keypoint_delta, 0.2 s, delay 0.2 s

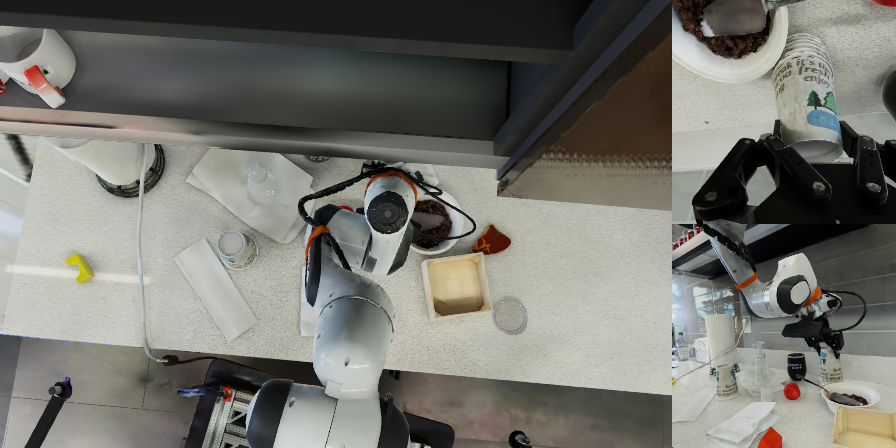R 131 1319 384, 14 87 48, -96 1 28, 63. Camera 1462, 0 98 19, 100 0 0

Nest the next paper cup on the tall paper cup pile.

R500500500523500493477500507
